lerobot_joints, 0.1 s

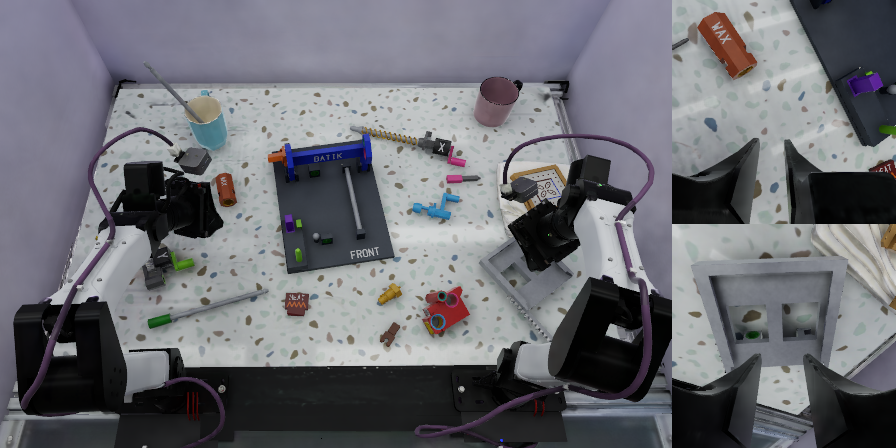R joints -19 78 54 -55 -10 -52, 230 -379 84, 24 9 -96, 55 -83 6, 42. L joints 1 74 41 -16 24 7, 314 249 91, 62 -38 -69, -33 -92 22, 22. Camera -168 10 949, 48 0 -88, -1 -100 0
{"right_j1.pos": -19.1, "right_j2.pos": 77.6, "right_j3.pos": 54.5, "right_j4.pos": -54.9, "right_j5.pos": -9.9, "right_j6.pos": -52.0, "right_grip.pos": 48, "left_j1.pos": 1.4, "left_j2.pos": 73.5, "left_j3.pos": 41.3, "left_j4.pos": -16.2, "left_j5.pos": 23.7, "left_j6.pos": 6.7, "left_grip.pos": 26}

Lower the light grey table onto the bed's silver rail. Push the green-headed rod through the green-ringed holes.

{"right_j1.pos": -18.1, "right_j2.pos": 80.5, "right_j3.pos": 51.5, "right_j4.pos": -51.2, "right_j5.pos": -11.3, "right_j6.pos": -51.6, "right_grip.pos": 49, "left_j1.pos": 2.8, "left_j2.pos": 72.4, "left_j3.pos": 40.6, "left_j4.pos": -18.7, "left_j5.pos": 21.7, "left_j6.pos": 2.9, "left_grip.pos": 25}
